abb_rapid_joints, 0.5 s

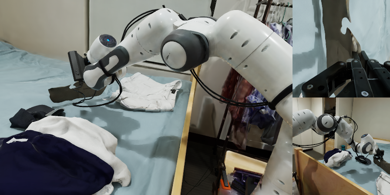R joints -5 60 -16 -70 3 174 110, 877 -266 151, 64 -33 -69, 60 -35 72, 9. Camera 195 526 522, 35 -85 -40, -90 -42 11
MoveAbsJ [-5.0,59.5,-16.3,-70.4,3.0,173.7,110.2], vmax, fine, tool0;
g_MoveTo 9.1;

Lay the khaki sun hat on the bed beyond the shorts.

MoveAbsJ [-5.3,70.8,-17.2,-55.9,5.2,170.0,113.6], vmax, fine, tool0;
g_MoveTo 0.0;
